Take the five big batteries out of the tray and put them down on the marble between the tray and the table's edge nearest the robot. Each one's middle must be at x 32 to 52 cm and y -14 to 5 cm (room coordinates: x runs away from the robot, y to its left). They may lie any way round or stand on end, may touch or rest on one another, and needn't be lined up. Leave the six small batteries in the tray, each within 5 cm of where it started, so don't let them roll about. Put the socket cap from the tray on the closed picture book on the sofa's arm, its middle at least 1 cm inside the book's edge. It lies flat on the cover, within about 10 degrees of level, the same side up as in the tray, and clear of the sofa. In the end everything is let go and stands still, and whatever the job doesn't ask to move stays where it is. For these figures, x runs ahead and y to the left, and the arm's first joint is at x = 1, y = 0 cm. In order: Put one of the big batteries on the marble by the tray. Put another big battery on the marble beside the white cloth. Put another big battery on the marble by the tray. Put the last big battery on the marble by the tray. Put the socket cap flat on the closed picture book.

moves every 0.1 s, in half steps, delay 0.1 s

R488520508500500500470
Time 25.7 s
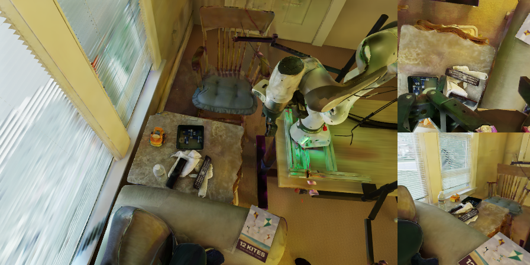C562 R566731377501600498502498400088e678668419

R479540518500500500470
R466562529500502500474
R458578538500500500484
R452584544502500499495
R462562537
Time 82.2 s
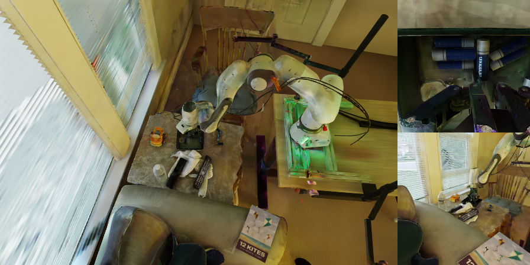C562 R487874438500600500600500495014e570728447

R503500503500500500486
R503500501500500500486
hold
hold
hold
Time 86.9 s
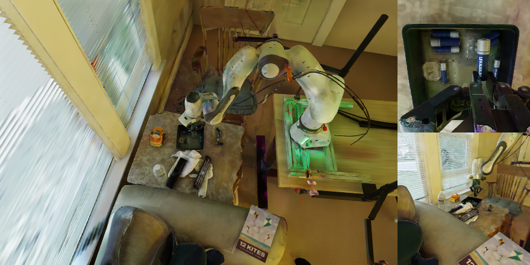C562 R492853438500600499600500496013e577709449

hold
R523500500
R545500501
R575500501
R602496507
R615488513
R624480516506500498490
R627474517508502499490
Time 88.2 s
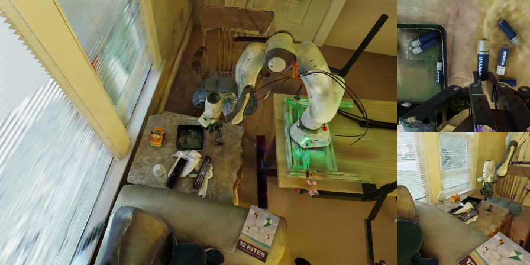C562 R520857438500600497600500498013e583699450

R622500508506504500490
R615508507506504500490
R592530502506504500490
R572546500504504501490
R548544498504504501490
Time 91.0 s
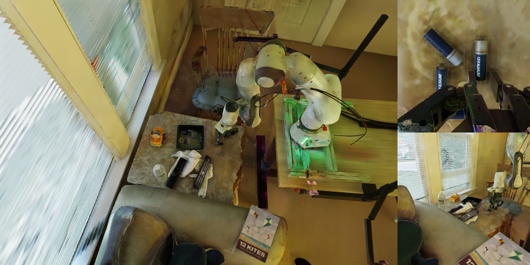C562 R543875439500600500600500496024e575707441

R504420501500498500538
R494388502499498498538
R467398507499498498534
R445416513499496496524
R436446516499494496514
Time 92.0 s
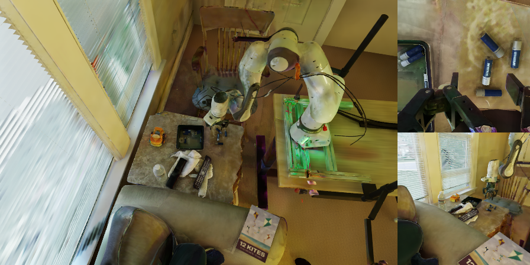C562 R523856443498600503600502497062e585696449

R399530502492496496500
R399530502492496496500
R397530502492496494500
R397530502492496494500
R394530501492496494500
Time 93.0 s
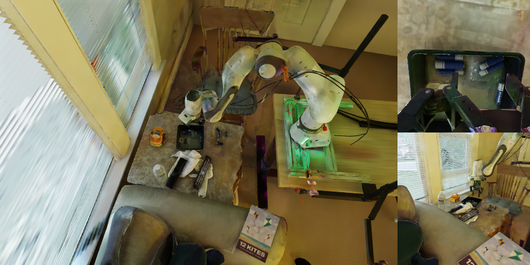C562 R489857447498600504600502499062e576713451

R456526490492496494500
R463524490492496494500
R468522488490496495500
R475522488490496495500
R479522488490496495500
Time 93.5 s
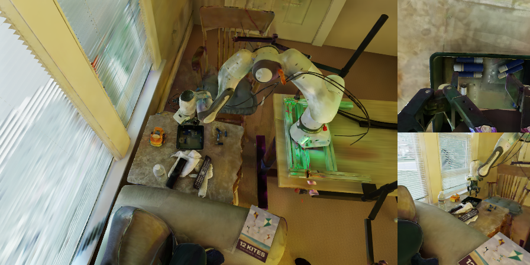C562 R482858447498600504600502499062e574719451

R479522488492496494500
R481522488492496494500
R485520486492496494500
R491520486490496495500
R497520486490496495500
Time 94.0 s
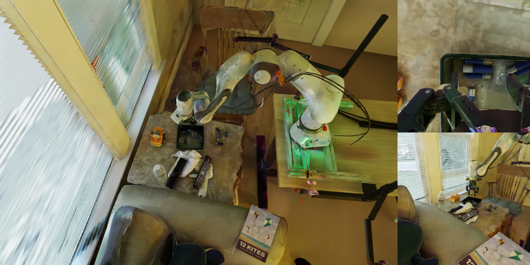C562 R478858448498600504600502500062e573721450

R502520487490498495500
R504520486490498495500
R504518486490498495500
R500516489492496494500
R500512494495496498500
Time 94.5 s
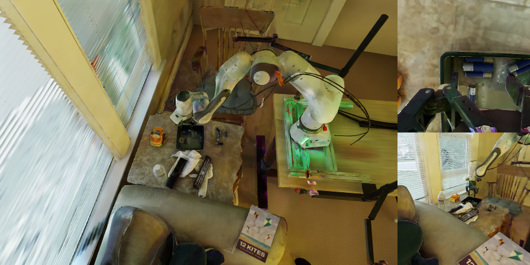C562 R478860447499600502600501499062e572723450

R499506498
hold
hold
R501496502
hold
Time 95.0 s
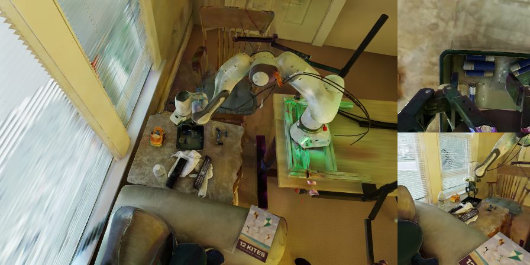C562 R478861446500600500600500501062e572725450

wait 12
R498514501
R496532501
R498550501
R498566501
R497562503
R493552505
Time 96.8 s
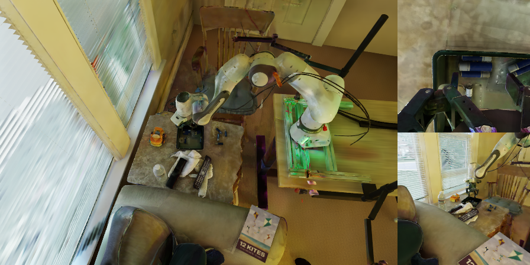C562 R480865445502600499600498501062e572727451

R487536507
R484522508
R481516507
R479514507
R481514507
R481514507
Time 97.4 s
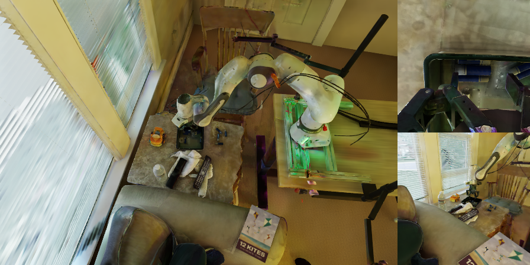C562 R481869445502600498600498500062e571729451

R485522505
R489530504
R494530502
R497528503
R497522503
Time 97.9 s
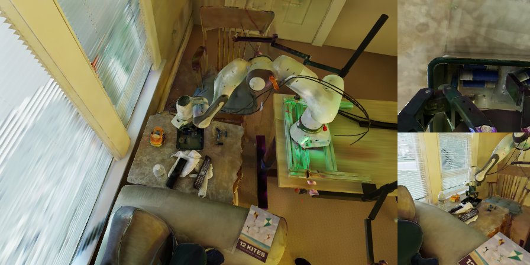C562 R479872446500600500600500501062e570732450

R495516504
R495510504
R494506502
R496502501
hold
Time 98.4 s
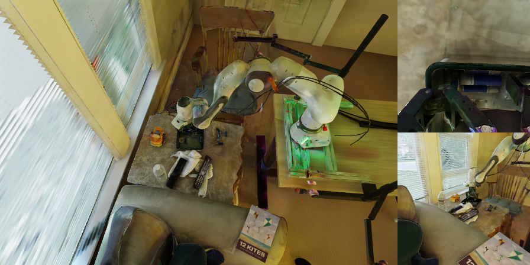C562 R479875446500600500600500501062e570735449

R499500503500502500460
R499502503500502500460
R501502502500502500460
R501502502500502500460
R502502499500500500460
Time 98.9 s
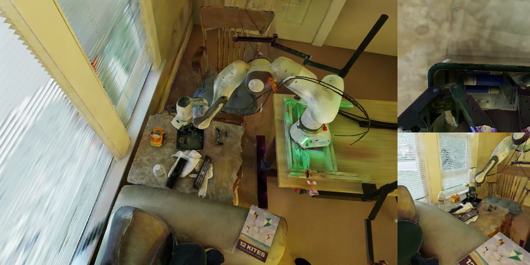C562 R478874446500600500600500501050e570735449

R502502499500500500460
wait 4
R508494499
R515488499
R518472498
R525458498
R529432498
R532408500
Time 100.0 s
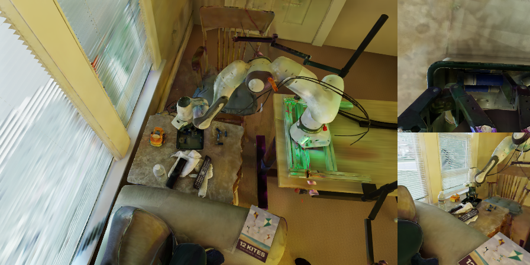C562 R479874446499600500600501502050e570733450

R530376500
R531354498
R532380495499504496490
R538414493497504492490
R541450490497504492490
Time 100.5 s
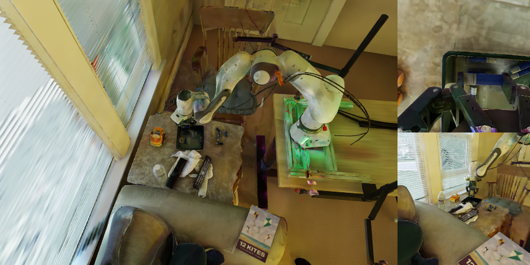C562 R478858447496600501600503502050e573722451

R540472486495504491490
R535480486495504493490
R530478488495504493490
R523476492496504495490
R516478497
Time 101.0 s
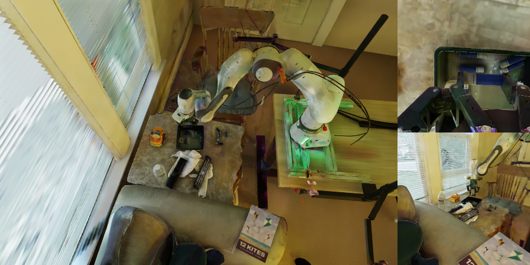C562 R482855446499600500600501501050e574717451

R508484499
R504494499
hold
R497506499
R496508499
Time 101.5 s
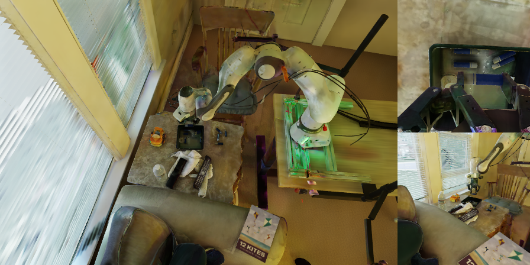C562 R483852446500600500600500500050e576714451

R494506500
R494506500
R494506500
R494506500
R494506500
R494506500
R494506500
R492504501
R492504503
R492502503
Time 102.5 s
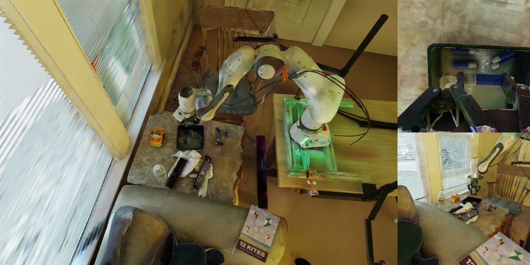C562 R484853446501600499600499500050e575715451

R494502500
R496500499
hold
hold
hold
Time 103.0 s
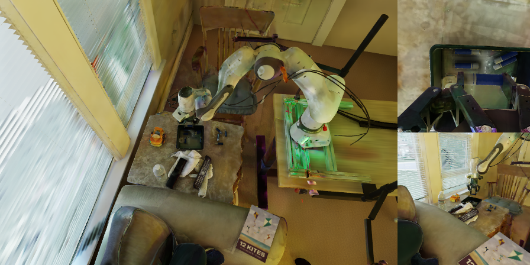C562 R483853446500600499600500500050e575715451

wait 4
R524500496500506500490
R545500490500514500490
R574500482500522500490
R600494478502526499490
R615486477504530499490
R624476478504530499490
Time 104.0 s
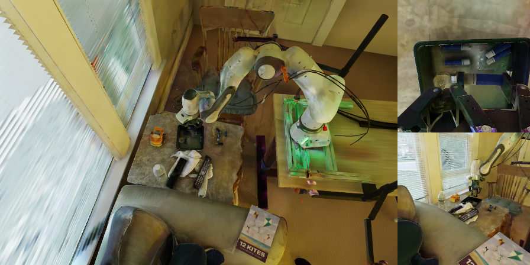C562 R489856442499600498599501490050e576713451

R627472477506530498490
R630470478505530496490
R603470485506522498490
R601470486504522499490
R602472483504526499490
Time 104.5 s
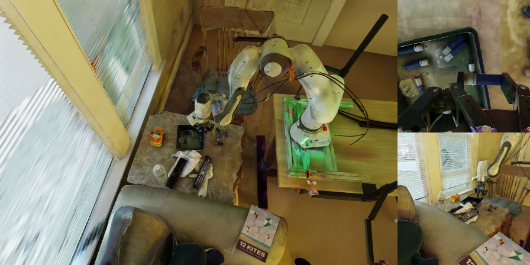C562 R505856438500600498596500473050e579704448

R614476479504528499490
R592476485504522499490
R596476483504522499490
R598476483504524499490
R609478479504528499490
